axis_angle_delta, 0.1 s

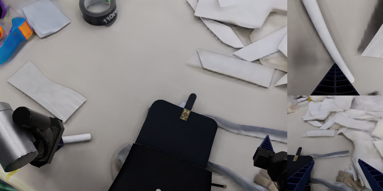R 432 -212 222, 78 14 -61, 17 -99 -2, 103. L 241 290 19, 21 3 -98, 97 11 21, 0. Camera 149 -8 879, 34 17 -92, 45 -89 0

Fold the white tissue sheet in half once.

left position: 0.9 0.6 0.1; rotation: 0.69 -0.73 -0.05 0.2
